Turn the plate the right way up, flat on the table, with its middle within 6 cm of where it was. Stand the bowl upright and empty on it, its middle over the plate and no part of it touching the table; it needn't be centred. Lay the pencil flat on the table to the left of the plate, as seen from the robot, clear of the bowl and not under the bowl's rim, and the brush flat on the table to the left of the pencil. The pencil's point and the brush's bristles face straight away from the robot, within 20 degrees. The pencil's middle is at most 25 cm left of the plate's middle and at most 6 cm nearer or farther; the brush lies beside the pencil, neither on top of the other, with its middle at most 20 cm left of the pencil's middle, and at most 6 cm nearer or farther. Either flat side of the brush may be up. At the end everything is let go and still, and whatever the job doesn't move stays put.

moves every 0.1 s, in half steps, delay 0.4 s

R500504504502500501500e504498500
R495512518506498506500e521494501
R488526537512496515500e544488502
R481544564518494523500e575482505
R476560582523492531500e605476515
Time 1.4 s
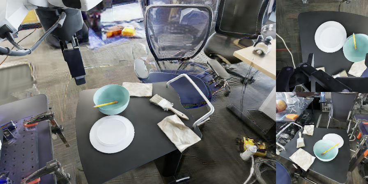C543 R464567338497600509459490591088e359460297

R474576597526492538500e634474531
R477588604525494542500e656476552
R480602606524496544500e672484579
R484614604520500543500e677494609
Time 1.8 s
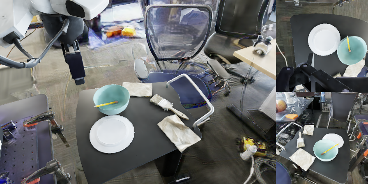C543 R461571344490598514459483589088e364459297

R490630593513504539500e674510640
R498642582506506532500e660528666
R507652566499508523500e640546686
R519660552494508513500e613566702
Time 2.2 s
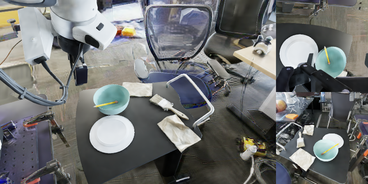C543 R453583359468591527463462585088e381457302

R535660534489508502500e580582717
R557660518481506488500e546598726
R577648502477502476500e511610721
R596630495479498465500e482618707
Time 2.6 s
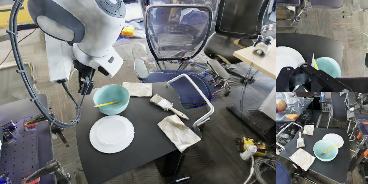C543 R448601371454582534475451584088e401459321

R607608492479494458500e459622687
R616584493481488455500e441622664
R617560499482486453500e431618638
R613538508487484454500e427608615
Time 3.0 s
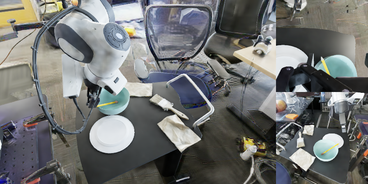C543 R452622375458585532479457588088e408470348

R601522512489484457500e431596589
R584510513492484464500e443578568
R564504508493488474500e459558545
R543502504495492482500e476536527
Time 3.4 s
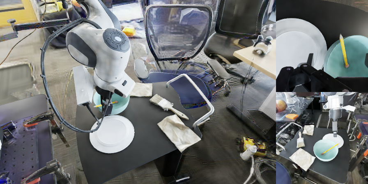C543 R465633375475594524470468590088e402484370

R529500499498494489500
R522498500500496493500
R519496500502498494500
R517494504503498495500
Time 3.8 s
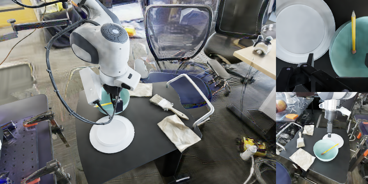C543 R475635377488597519460478589088e394494380

R514494504503498495500
R512496503
R509498501
hold
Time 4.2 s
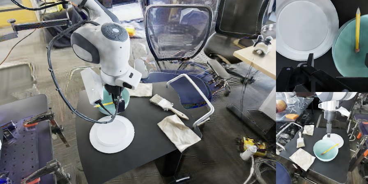C543 R476636377489598517459480589088e393497381

hold
hold
hold
R498528503500500500460
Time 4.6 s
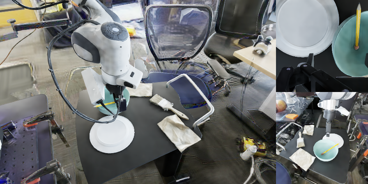C543 R478635377491598519458479588088e393496381

R497556508500500500460
R495582511499500502460
R497600512497500501464
R501590510497500501473
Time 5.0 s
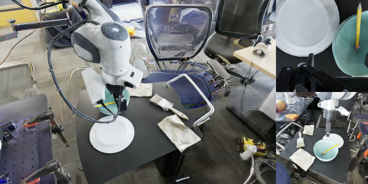C543 R478635377491598519457479588087e393497382

R502574508497500501482
R503546507499500502492
R505524508
R503510507
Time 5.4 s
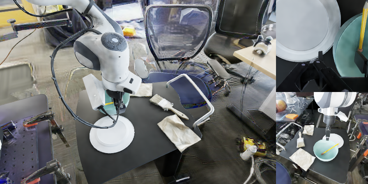C543 R477644379492598519458479588053e395503384

R500504507
R498502506
R497502505
R497502505
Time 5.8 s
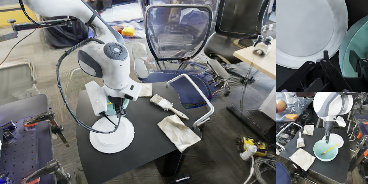C543 R478652379492598517457481588040e396509387

R497500505
R497498505
R497496505
R495496504
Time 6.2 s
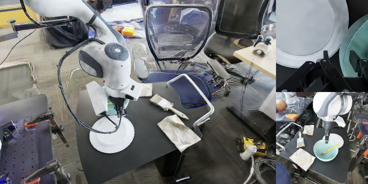C543 R478652379491598518457480588041e397509387

R496496502
R497496501
R498496499
R498498496
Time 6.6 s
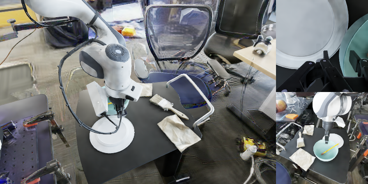C543 R478652380491598518458480588041e398510387

R496498495
R496500495
R496500495
R498500496
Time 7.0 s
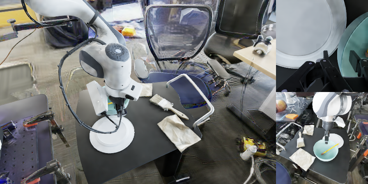C543 R478652381491598519458479588041e398509386

hold
hold
hold
R500500500498500499460
R500500500498500499460
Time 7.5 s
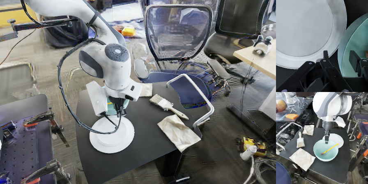C543 R478652380491598519458479588041e398509386

R498500499498500499462
R497500501500500500472
R497500501500500500481
R497500501500500500490
hold
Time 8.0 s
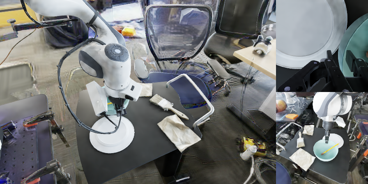C543 R478652380491598519458479588024e398509386

hold
hold
hold
hold
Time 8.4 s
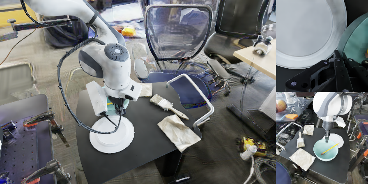C543 R477652380491598519458479588003e397508386

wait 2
R500480500
R500460500
R489448517
R477442535
R460456555
R448472566
R449492565
R451506561
R470524540
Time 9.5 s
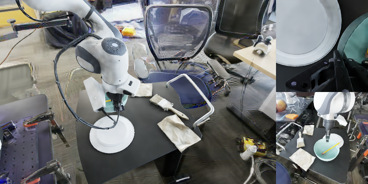C543 R475647382491598519456479588003e394505385

R488538526
R506536513500506500498
R517534506500506500498
R525526506501506498498
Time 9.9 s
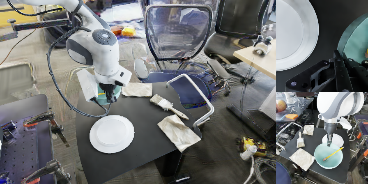C543 R466646392491598518455479587003e387502385

R526520507501506498498
R525516509
R524514511
R524512511
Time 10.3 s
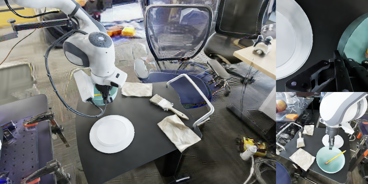C543 R463650393490598518456480587003e385503385

R524512511
R521512508
R514510504
R506506502
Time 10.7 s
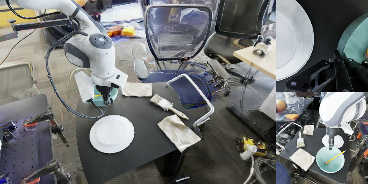C543 R463651393490598518456480588003e386504386

hold
hold
hold
hold
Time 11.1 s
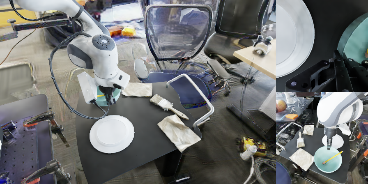C543 R466652394491598519457480588003e387506387

hold
hold
hold
hold
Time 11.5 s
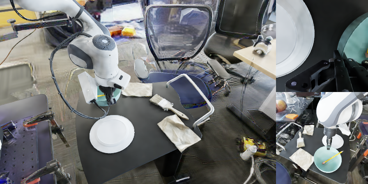C543 R466652394491598519458480588003e387506387

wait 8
R497502501500500500528
R497502501500500500528
R497500501500500500525
R502496501500500500516
R505494503503500499508
R507492504
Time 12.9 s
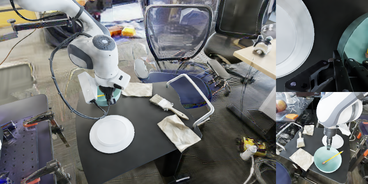C543 R466652394491598518458480588009e387506387

R508492503
R506492502
R506492502
R503494502
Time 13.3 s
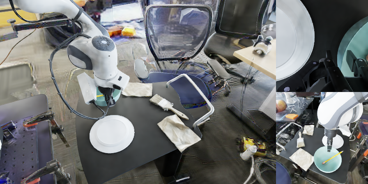C543 R465653394491598517457480588030e386508387

R501494503
R499496502
R499468497
R501442491
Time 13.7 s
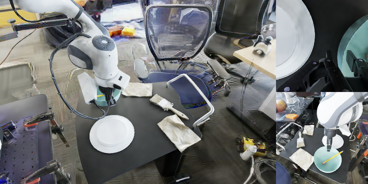C543 R466653394491598518458480588030e387507387

R497412475497512508500
R487390461495526516500
R468416453494550527500
R455448452492566535500
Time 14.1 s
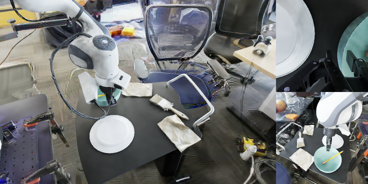C543 R467651394492598519458480589030e387506386

R447484449490576541500
R450506449486578544500
R455518448485580542500
R461522449485580542500
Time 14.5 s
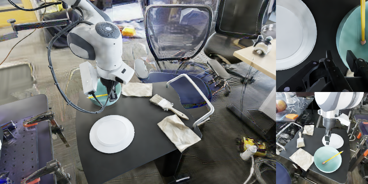C543 R469639390489597520473478594030e388498383

R460528451484580544500
R461532454484580544500
R463540457486576541500
R465550461485572538500
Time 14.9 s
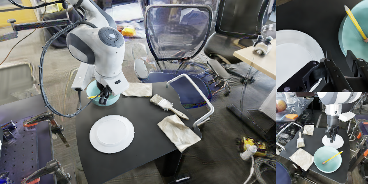C543 R464638384478594524515479597030e392495380

R471558474487550527500
R476562485488530519500
R484550492489516510500
R489538495491508506500
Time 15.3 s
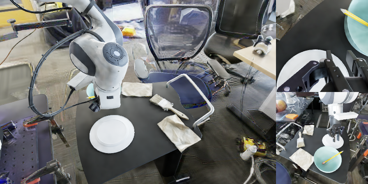C543 R459641378469590531554490583030e399496380

R492526497492504505500
R495520497492504505500
R496516495492504505500
R496516495492504505500
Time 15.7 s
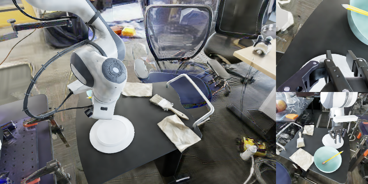C543 R457647376467588534567496574030e404499380

R496516495493502503500
R496514495
R498508496
hold
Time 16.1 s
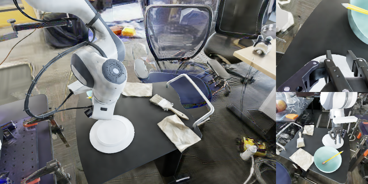C543 R456648376467588534568497573030e404500381

hold
R499496502
R499496502
R499496502
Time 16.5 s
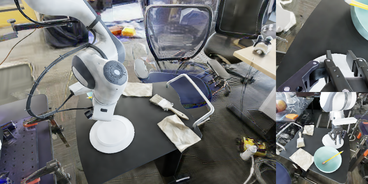C543 R456650375466588532569500573030e404502382

R500496500
R500496500
R501496498
R501496498
R501496498
R500496500
R500496500
R498496499
R497496501
R497498501
R497498501
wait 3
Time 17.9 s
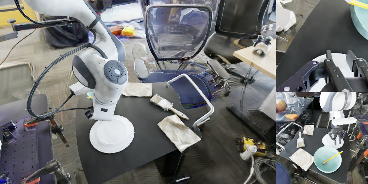C543 R456650375466589532569500573030e403502382

R498502503
R494508506
R493512507
R489518510
R487522509
R486526507
R488528504
R491530504
R492532502
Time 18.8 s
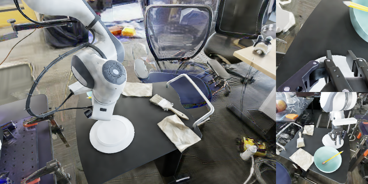C543 R455650377466588533569500572030e403502382

R493534500
R494538498
R497540498495496497500
R498538496495496497500
